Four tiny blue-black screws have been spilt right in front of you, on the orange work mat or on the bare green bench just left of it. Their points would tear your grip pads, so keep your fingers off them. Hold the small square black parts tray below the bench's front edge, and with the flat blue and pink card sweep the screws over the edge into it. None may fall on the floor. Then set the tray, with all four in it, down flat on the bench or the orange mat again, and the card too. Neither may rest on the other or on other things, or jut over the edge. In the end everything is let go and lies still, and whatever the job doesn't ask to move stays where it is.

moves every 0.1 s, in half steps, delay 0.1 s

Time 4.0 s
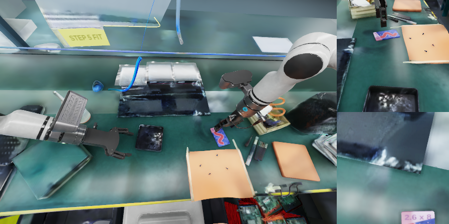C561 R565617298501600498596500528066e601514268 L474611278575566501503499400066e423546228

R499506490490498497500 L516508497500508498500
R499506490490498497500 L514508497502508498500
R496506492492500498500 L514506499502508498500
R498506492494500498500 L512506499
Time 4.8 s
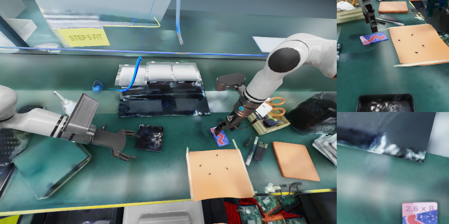C561 R565620295504599488596500528066e595516271 L479614277576564494493499400066e425545233

R498502496494498498500 L506506500
R496502494 L506508500
R496504494496500500500 L506508500
R498504494 L506506500
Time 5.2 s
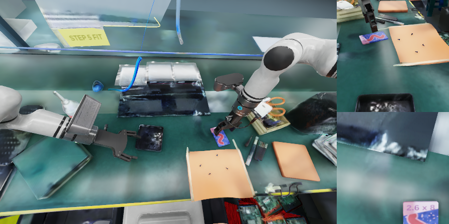C561 R565620295505599485596500529066e593516272 L480615277576564494493499400066e426545233

R498504496494500500500 L508506500
R498502496494500500500 L508506500
R496502496496500500500 L506508500
R494502494496498500500 L506508500500502500500e496496506
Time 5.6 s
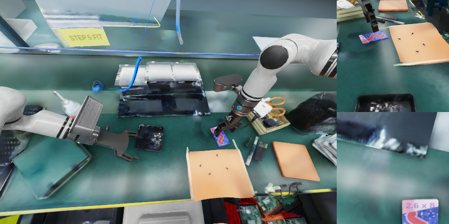C561 R566621294506598482596500529066e591517272 L480616277576564494493500400066e426545234

R496502494496500500500 L506506500e496496506
R496502496 L500502504
hold
hold
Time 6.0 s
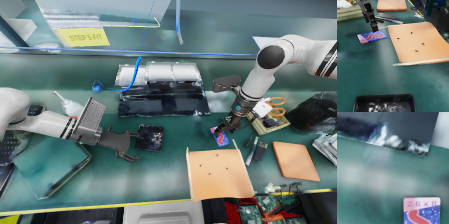C561 R566621294506598481596500529066e590517272 L481617276576564493492499400066e426545234

hold
R496502506e490502503
R493512518e476506507
R489522527e462512508
R484528533502500502500e454516508
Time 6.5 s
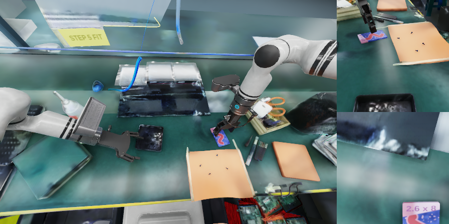C561 R565623296506598480596500529066e587518273 L481617277576564494492499400066e426545234

R484528529e454516506
R491524522e460512504
R493516512502500500500e474508503
R494506504e492502500
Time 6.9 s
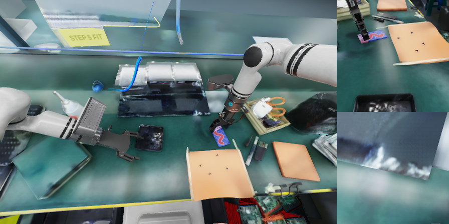C561 R564628301505598481596500529066e578521275 L481617277576564494492499400066e426545234

R498502502
hold
hold
hold
